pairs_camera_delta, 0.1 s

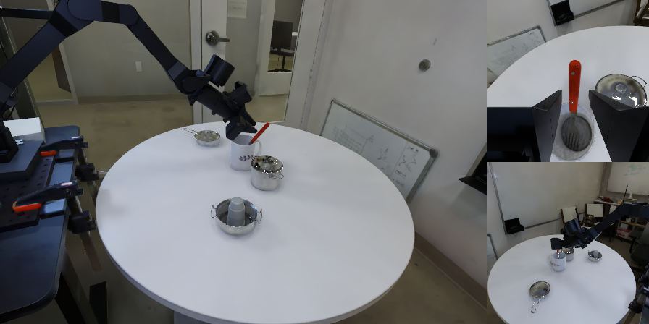R 29 -108 794, 77 44 46, 5 68 -73, 34. Camera 465, 7 -86 -51

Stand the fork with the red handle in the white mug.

position x=-21 y=-21 z=-18 rotation rx=+0.0 ry=+0.0 rz=+0.0 grip=+41
